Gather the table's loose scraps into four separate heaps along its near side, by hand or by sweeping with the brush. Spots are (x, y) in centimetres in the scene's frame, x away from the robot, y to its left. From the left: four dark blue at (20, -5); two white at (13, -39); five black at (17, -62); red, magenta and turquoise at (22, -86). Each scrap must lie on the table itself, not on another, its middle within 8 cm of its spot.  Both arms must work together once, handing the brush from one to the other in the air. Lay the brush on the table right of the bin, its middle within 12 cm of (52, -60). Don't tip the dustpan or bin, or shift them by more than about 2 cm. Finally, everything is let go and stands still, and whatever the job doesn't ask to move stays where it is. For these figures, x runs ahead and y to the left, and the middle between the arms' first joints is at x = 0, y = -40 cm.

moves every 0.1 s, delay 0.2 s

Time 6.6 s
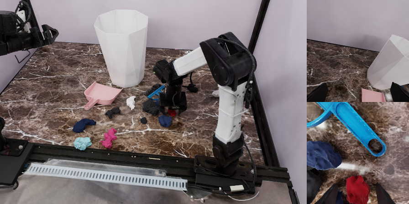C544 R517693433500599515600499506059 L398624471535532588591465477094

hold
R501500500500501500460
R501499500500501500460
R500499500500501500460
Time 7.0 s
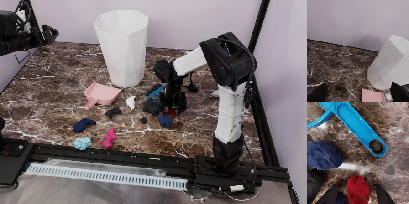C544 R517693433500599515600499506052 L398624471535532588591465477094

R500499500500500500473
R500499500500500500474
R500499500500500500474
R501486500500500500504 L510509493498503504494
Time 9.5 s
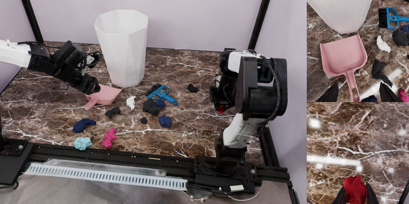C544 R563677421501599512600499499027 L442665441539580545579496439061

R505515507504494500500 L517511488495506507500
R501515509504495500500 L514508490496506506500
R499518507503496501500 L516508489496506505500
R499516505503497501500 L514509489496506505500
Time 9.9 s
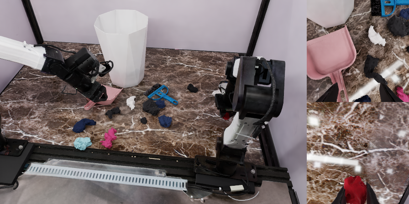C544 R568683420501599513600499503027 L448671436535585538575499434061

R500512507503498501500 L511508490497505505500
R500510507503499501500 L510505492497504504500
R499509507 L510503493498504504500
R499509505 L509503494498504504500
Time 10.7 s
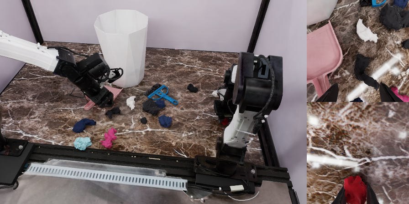C544 R568691420500599513600499504027 L454676433532589532571500429061

R499501504 L502499497
R498501503 L503498497
R498501502 L503498497
R498501501 L502498498
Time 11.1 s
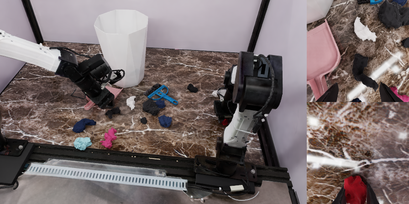C544 R568692421501599514600499504027 L454676432531590531570500428061

R498501501 L502498498
hold
hold
hold
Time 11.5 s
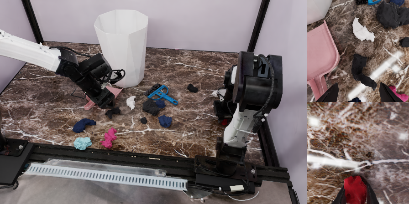C544 R568692421500599515600500505027 L455676432531590530569501427061

hold
hold
hold
hold
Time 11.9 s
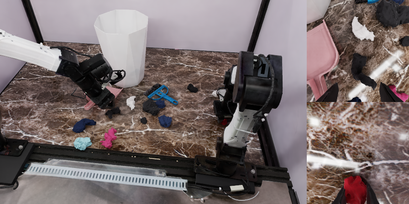C544 R568692421499599515600500505027 L455676431530591530568501427061

R500500500500500500515 L501505502497494502504
R500500500500500500515 L502511503495489504500
R500486500500500500513 L501523503493485506500
R500475500 L497530501492483507500
R500473500 L493526500494485506500
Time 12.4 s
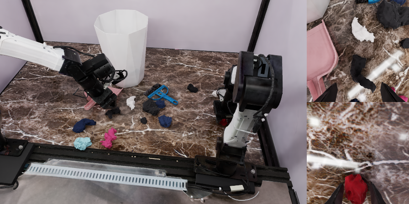C544 R568692421499599515600500505041 L456677432528592529570501429064

R501467503 L494521500496488504500
R501468502 L496515501498492501500
R500470500 L498513502500494499500
R500473500 L499513502500496499500
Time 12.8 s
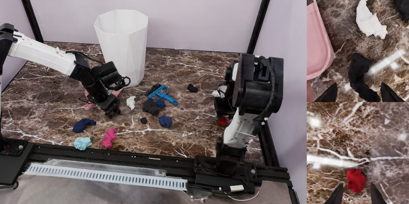C544 R568686421499599516600500505042 L455686432519595525577502437064

R500476499 L499513502501496499500
R500479499 L497514501501496499500
R500479500 L495515501500496500500
R500479502 L495515501500497500500
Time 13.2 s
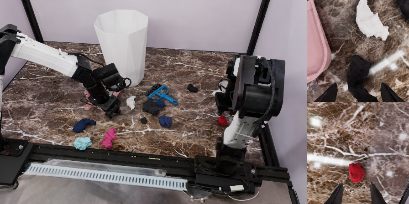C544 R568681421499599515600500505042 L456688432519595525578501438064

R501479502 L496514501500497500500
R501481502 L495513501500497500500
R500483502 L495511501500497500500
R500486502 L494509501500497500500
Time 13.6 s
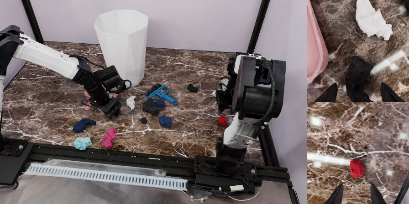C544 R568678421499599514600500505042 L456690432519595525578501438064

R501487503 L495508501500497500500
R501488504 L494508501500497500500
R501488504 L494508501500497500500
R501488504 L494508501500497501500
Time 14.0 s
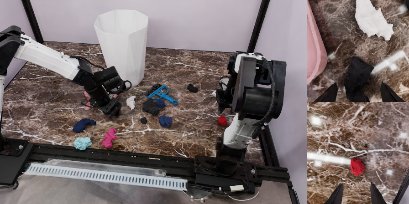C544 R568678420499599513600500505042 L456691432519595526578501438064

R501489504 L494506501500497501500
R500493502 L497503501
R500498500 L498501502
L498501501
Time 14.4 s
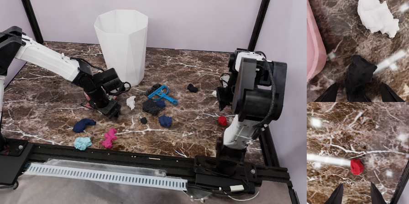C544 R568675422499599516600500505042 L455692431519595525579501439064

L497501501
L498501500
L497501501
L497501500501500501460
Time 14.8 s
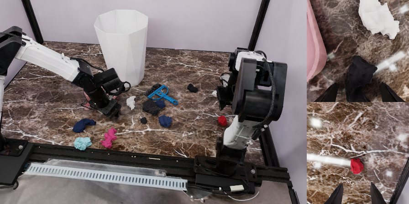C544 R568674422499599516600500505042 L456692432519595526580500440064

L497500501501500501460
L497501499500500501460
L497501499500500501466
L497501499500500501467
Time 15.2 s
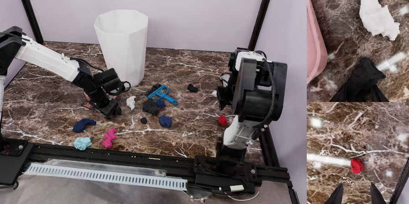C544 R568674422499599516600500505042 L456692432519594527580500440035

L497501499499500501467
L496501499
L497500499
L497500498
L497500498
L498479497500504501504
L498458497500508500500
L508441492501514499500
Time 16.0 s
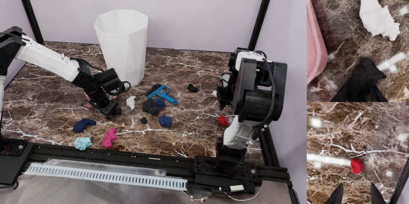C544 R568674422499599516600500505042 L456692432519594527580500440034

L524425489502519495500
L530433492502517492500
L535448486502517492500
L534464479501517495500
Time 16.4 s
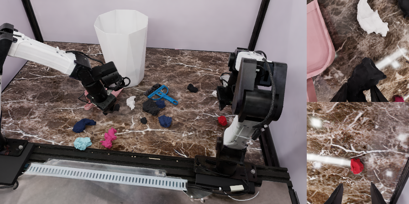C544 R568674422499599516600500505042 L456682431519595525575502434034

L539469476501518496500
L548473475501519495500
L549483475501519496500
L545490476500518497500
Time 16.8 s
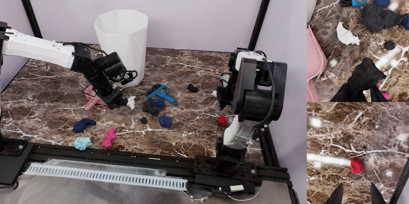C544 R568674422499599515600500505042 L466672426527593524566500425034

L546492475501518496500
L548490474501519495500
L549488475501518494500
L550489474501519494500
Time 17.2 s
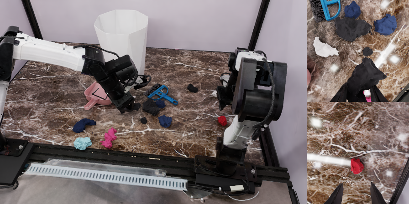C544 R568675422499599515600500505042 L477672420531593521554500416034

L550490474501519495500
L548491474501519495500
L548495474501519495500
L546498473501519495500
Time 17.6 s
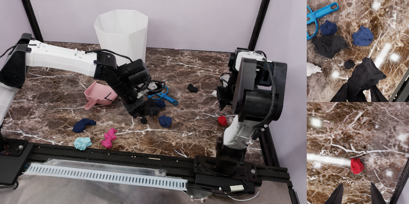C544 R568674422499599515600500505042 L491672414537591517541501409034

L545499474501519495500
L543507476501519495500
L540512478500520495500
L536515480500519495500
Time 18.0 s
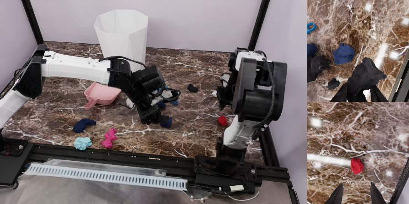C544 R568674421499599515600500505042 L504675408541590513528501404034

L527508484500515496500
L521506487500512496500
L516502489500510495500
L516501491500508494500
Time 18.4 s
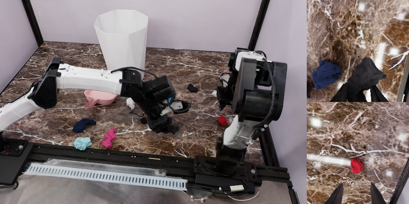C544 R568675421499599515600500505042 L511684405542590508516501401034

L517502492499507494500
L517505492499507494500
L516507492499506495500
L516503493499506494500
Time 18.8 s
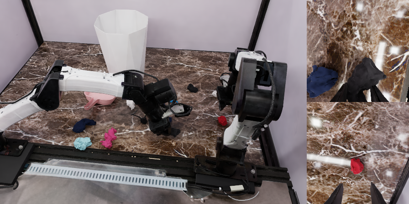C544 R568675421499599515600500505042 L513687404542590507512502401034

L517499493499506493500
L518496494499506492500
L517498494499505493500
L515498494499505494500
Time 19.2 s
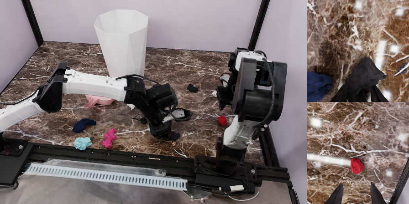C544 R568675421499599515600500505042 L513691404542591506511501401034

L513498494499505495500
L513495494499505494500
L513492494499504494500
L513492494499504494500
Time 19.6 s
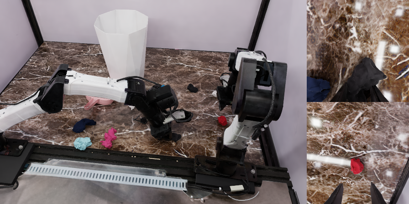C544 R568675421499599515600500505042 L514692403542590505510501401034

L512492494499504494500
L511493495500504495500
L509493496500503496500
L506495497500502497500
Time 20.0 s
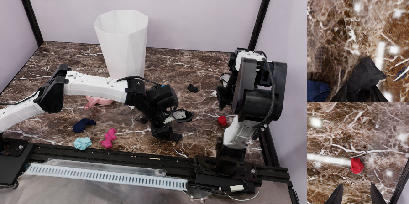C544 R568675421499599515600500505042 L515692403544589504508501400034

L504495498
L503495499
L501496500
L500497501
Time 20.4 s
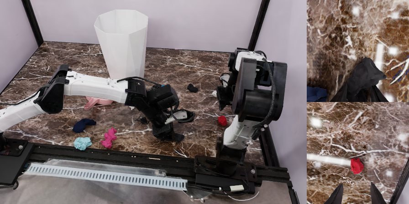C544 R568675421499599515600500505042 L517691402547588503506500400034

L500497501
L500497501
L500497501
L500497501
L500497501
L500497501
L500497501
L500497501
L500498500
L500498501
L500498501
L500498500
L500498500500500500540
L500498500500500500540
L493478504500504499535
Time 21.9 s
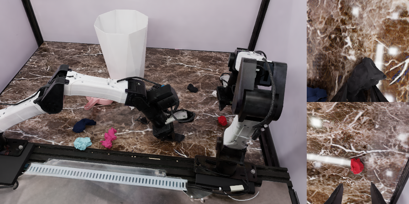C544 R568675421499599515600500505042 L517691402547588503506500400039

L486459509500508499508
L479455520500513499505
L476452529500517498500
L475461537500517498500
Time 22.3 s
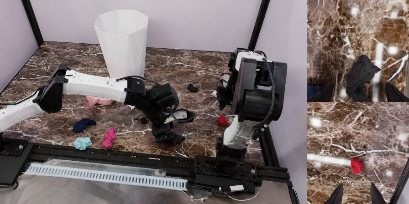C544 R568675421499599515600500505042 L516688402547588501502500400079

L478479530499514500500
L479496522499514502500
L481504512498514503500
L482503509498514503500
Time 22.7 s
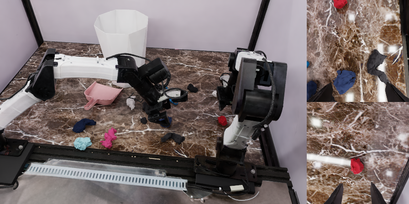C544 R568675421499599515600500505042 L512675414552585497491502400079

L484499508498512502500
L485498511498510501500
L487497512498508501500
L488497510498507501500
